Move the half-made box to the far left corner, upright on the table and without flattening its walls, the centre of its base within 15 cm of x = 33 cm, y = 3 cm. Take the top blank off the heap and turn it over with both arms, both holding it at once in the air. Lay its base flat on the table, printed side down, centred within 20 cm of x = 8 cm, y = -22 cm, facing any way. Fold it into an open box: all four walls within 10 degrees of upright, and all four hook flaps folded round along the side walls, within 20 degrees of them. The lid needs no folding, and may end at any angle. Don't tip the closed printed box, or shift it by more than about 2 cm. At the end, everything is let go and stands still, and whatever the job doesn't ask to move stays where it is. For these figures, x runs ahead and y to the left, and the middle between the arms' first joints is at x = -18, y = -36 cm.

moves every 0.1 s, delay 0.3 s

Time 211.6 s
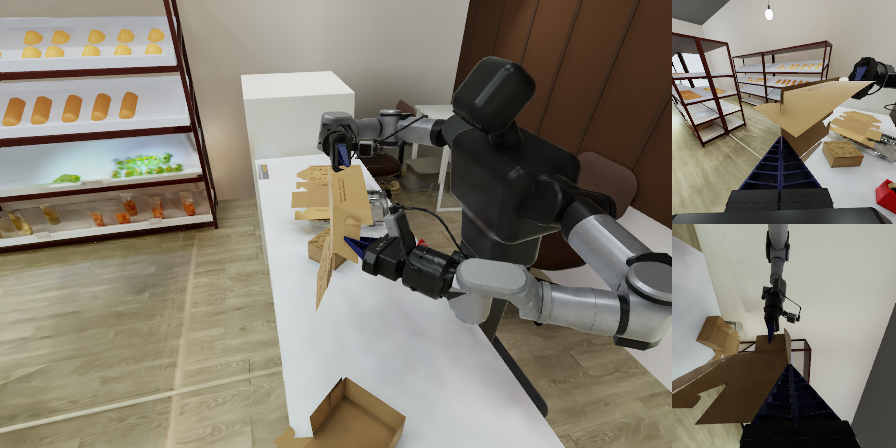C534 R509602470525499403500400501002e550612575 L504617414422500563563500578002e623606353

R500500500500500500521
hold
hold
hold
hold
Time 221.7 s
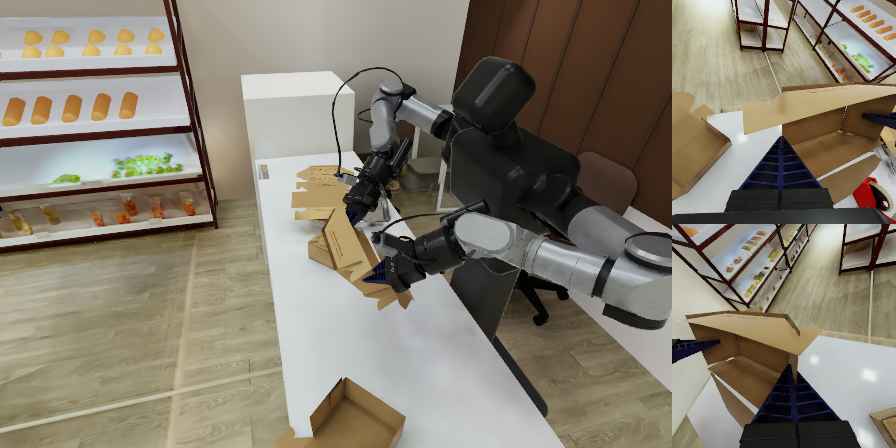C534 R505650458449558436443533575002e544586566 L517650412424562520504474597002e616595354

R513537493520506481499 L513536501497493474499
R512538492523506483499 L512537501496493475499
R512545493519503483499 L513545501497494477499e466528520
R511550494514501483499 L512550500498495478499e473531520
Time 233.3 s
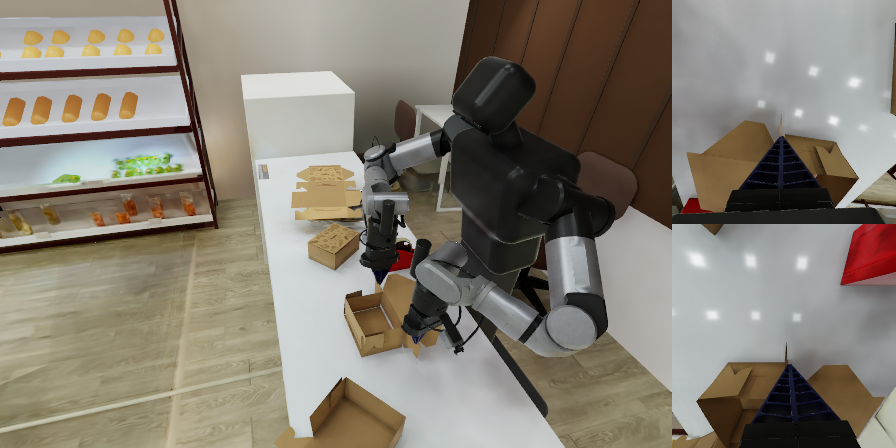C534 R535704467498600499594503535002e539632536 L554704409497600500411497455002e607638366

R491500494501473500499 L488500499499531499499e482483498
R491500493502474500499 L487500500499532499499
R492500492502473500499 L487500501499532499499
R492500492501473501499 L488500503499531500499
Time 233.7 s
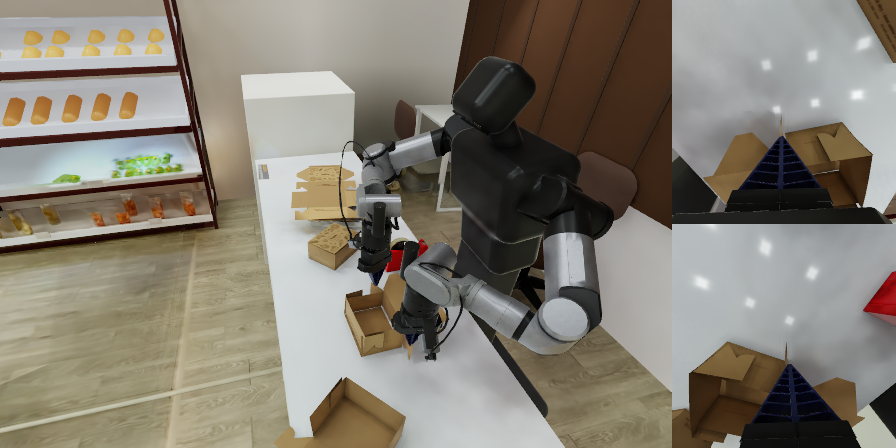C534 R531704465499600498573502568002e537629533 L550704408498600500400498500002e602633365

R493500492501474500499 L489500505499532500499
R495500492501473500499 L489501507500532499499
R496500492501473500500 L490501508500532499499
R496501491501473500500 L491501509500532499499
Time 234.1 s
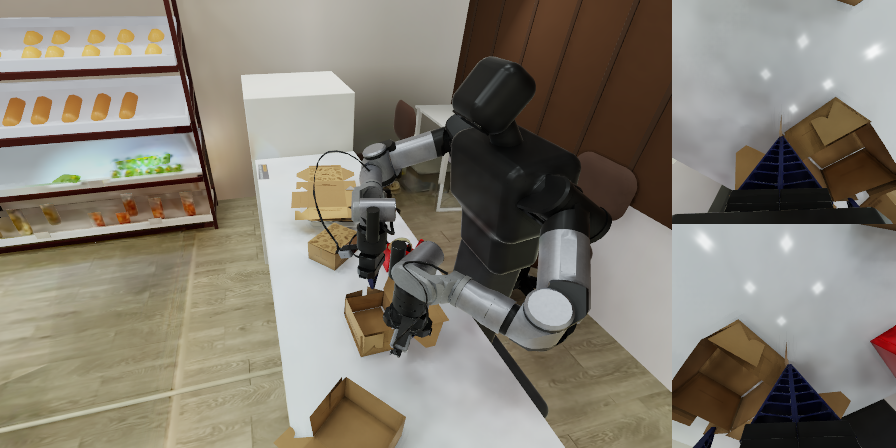C534 R529704461499600499540501592002e536626526 L545704409498600500411499546002e595631367

R497501491501474500500 L492500510499532499499e483492508
R498501491501474501500 L493500511499532499499e483491508
R498500495501485501514 L496500507500518500514
R498500500501496500509 L499501502500504500508
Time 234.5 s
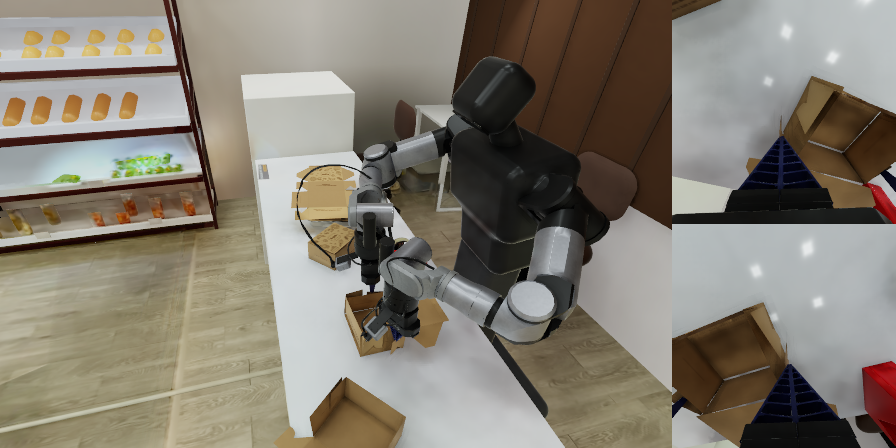C534 R528704457501600499500501600002e536625520 L541704412500600500443500582002e589629370

R499495502500499500505 L501496500500500500505
R500491502 L502491500
R499479501 L501479501
R499471500 L499470502
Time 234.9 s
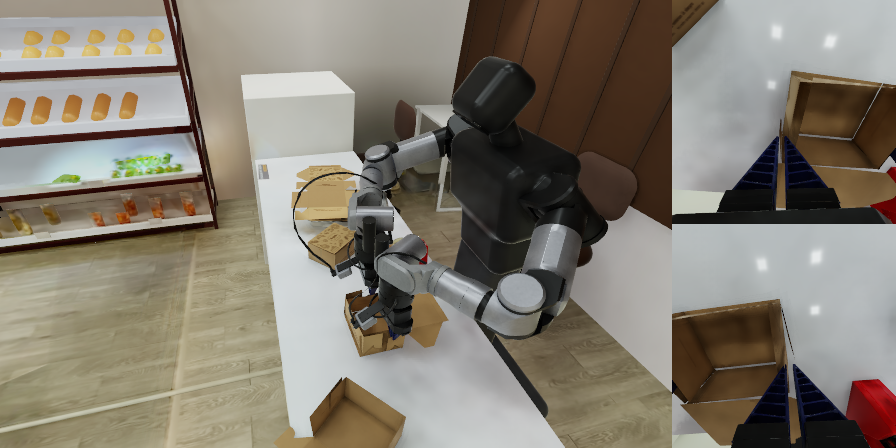C534 R528704455501600500482500598011e536623516 L539704414500600500462500592010e586627372

R498479497497498511540 L497480503497503511540e505482490
R500493497495496522540 L498493504493505521540e514489486
R506500497495493524533 L505500507492507523534
R507501498495493524514 L505500509493507522514
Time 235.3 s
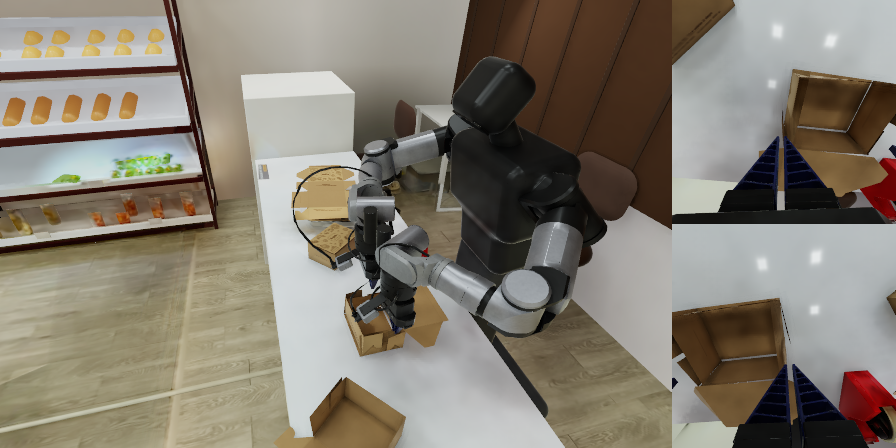C534 R527696455497600499482500598017e535620518 L539696413497600499461500592016e586624370

R505500498495494524505 L506500508492507522505
R506501499495494524500 L506500508492506522500
R506501499497495513500 L508502507496504512500
R507502501500497502500 L508503507
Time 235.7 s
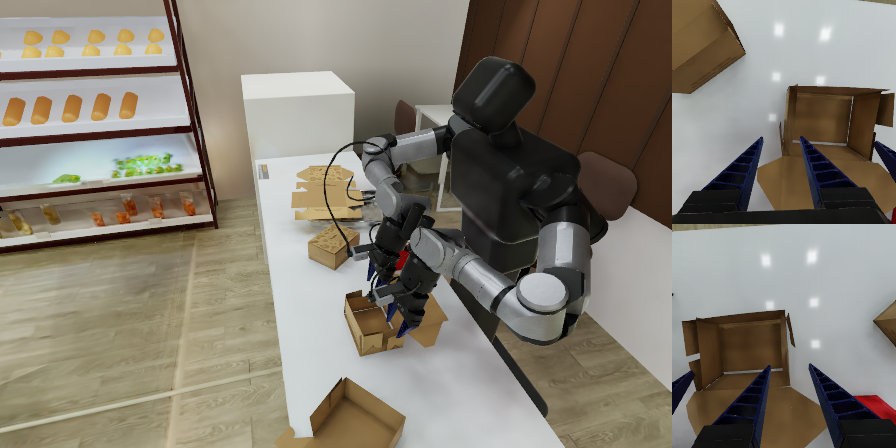C534 R526695454463592490477501597056e534620522 L538695414463592488468500595056e592623365

L501500503
L501500502
L501500502
L501500502
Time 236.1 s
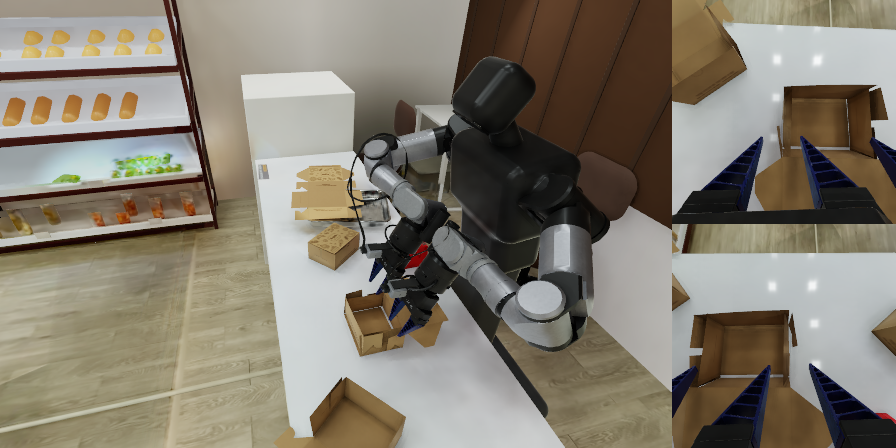C534 R528696454450585485472500596056e535621521 L539695415449584484471500596056e595626365

L501500502
hold
hold
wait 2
R493512499500502501500 L491512499500502500500
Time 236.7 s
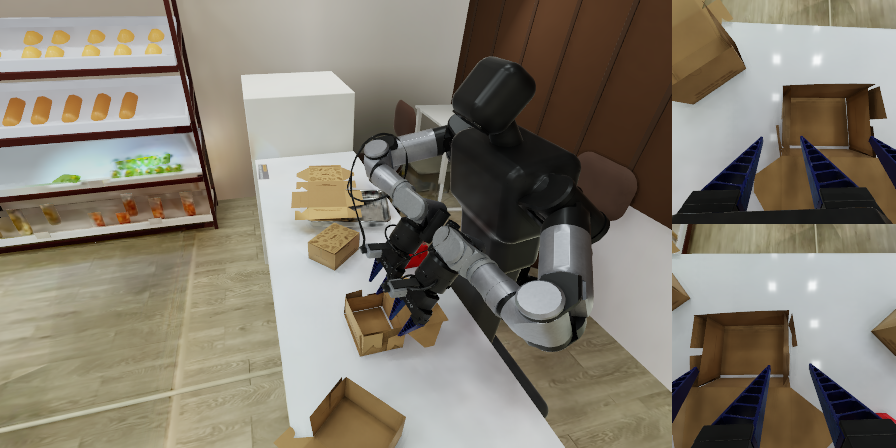C534 R528695454450585485472500596056e535621521 L539695415449585485472500596056e595627365

R487524498500503501500 L483524497500503500500
R486532499 L482530493
R484531498 L483530493
R488523499501501499460 L488523495500500499460
R492516500501501499460 L492515495500500499460
R497508499500500500460 L496507497500500500460
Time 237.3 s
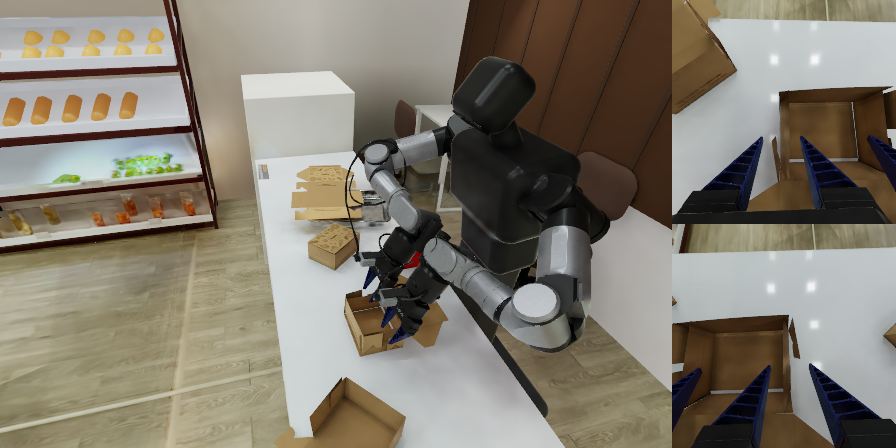C534 R523704452448584486474501597056e536625520 L533704415448584487475500597056e595629366

R500504501500499500477 L499503499500500500477
R502502500500499500493 L500501500500500500493
R502502500
R502502500
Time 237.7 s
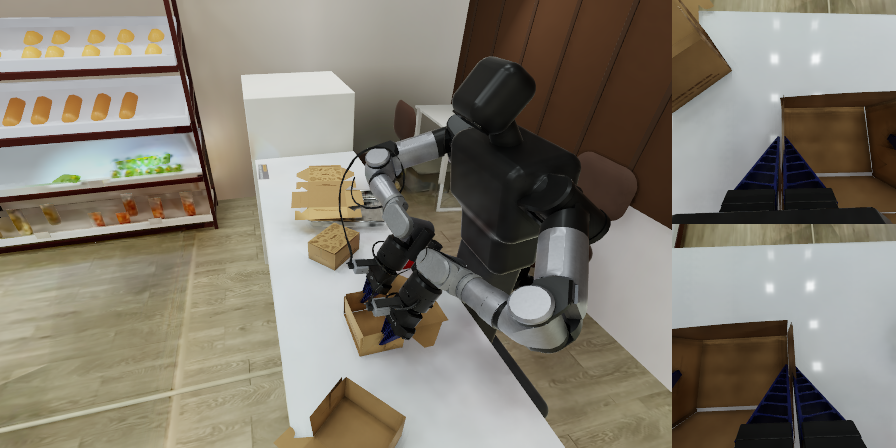C534 R519709452448585486475500597005e537627520 L530709413449585486474500597005e595631367

R502502500
R502502500
R502502501
R502502501
R502502501
R502502501
R502502501
R502502501
